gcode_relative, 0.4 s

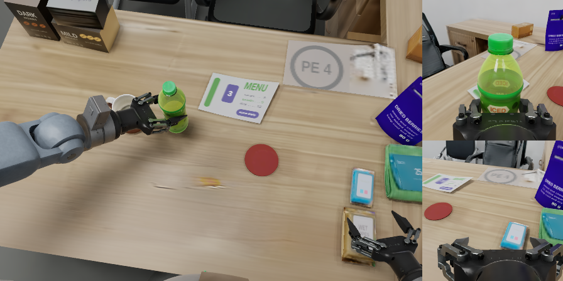R 296 -321 106, 77 24 -59, 29 -96 -1, 103. L 494 157 121, 56 -68 -47, -77 -64 0, 60. Camera 120 18 924, 35 5 -94, 15 -99 0

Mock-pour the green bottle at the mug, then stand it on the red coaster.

T2 G91 G1 X-1.2 Y0.6 Z-0.5 A-0.2 B0.2 C0.1 S19.2
